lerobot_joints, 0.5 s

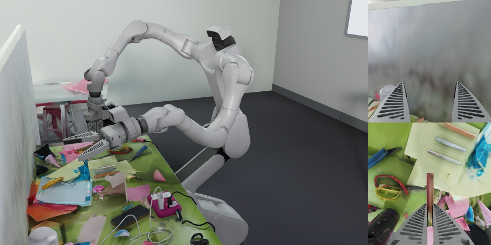R joints 49 -19 -148 -84 44 -16 53, 427 -204 109, 6 -13 -99, 93 37 0, 10. L joints 55 2 -14 -116 -3 48 -1, 609 391 329, 98 19 -11, 20 -98 8, 119. Base. Camera 741 1530 821, -40 -85 -34, -91 42 0
{"right_j1.pos": 49.1, "right_j2.pos": -18.6, "right_j3.pos": -148.3, "right_j4.pos": -84.2, "right_j5.pos": 43.9, "right_j6.pos": -16.0, "right_j7.pos": 52.7, "right_grip.pos": 9, "left_j1.pos": 55.2, "left_j2.pos": 1.7, "left_j3.pos": -14.3, "left_j4.pos": -116.4, "left_j5.pos": -3.3, "left_j6.pos": 47.6, "left_j7.pos": -0.6, "left_grip.pos": 99, "forward.pos": 0.0, "left.pos": 0.0, "turn_left.pos": 0.0}

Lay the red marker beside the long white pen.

{"right_j1.pos": 49.3, "right_j2.pos": -16.7, "right_j3.pos": -148.4, "right_j4.pos": -83.0, "right_j5.pos": 33.4, "right_j6.pos": -0.3, "right_j7.pos": 52.2, "right_grip.pos": 0, "left_j1.pos": 55.2, "left_j2.pos": 1.7, "left_j3.pos": -14.3, "left_j4.pos": -116.4, "left_j5.pos": -3.3, "left_j6.pos": 47.6, "left_j7.pos": -0.6, "left_grip.pos": 99, "forward.pos": -0.2, "left.pos": -0.3, "turn_left.pos": 0.0}
